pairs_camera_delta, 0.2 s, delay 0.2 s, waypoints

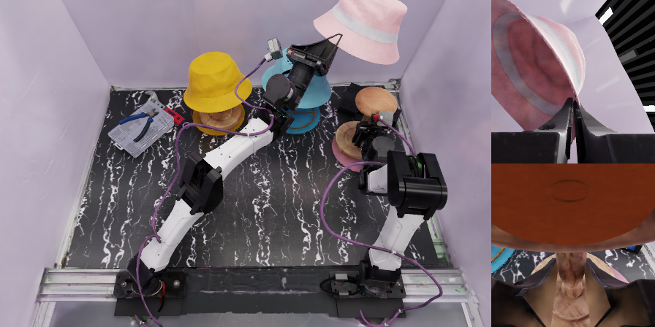R 394 -127 1051, 13 -85 52, 99 10 -8, 31. L 214 -300 762, 44 -89 -13, -36 -5 -93, 0. Camera 958, -2 -50 -86

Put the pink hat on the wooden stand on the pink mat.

R: position x=+3 y=+6 z=-25 rotation rx=+0.0 ry=-0.8 rz=-0.7 grip=-31 | L: position x=+0 y=+0 z=+0 rotation rx=+0.1 ry=+0.2 rz=-0.2 grip=-1
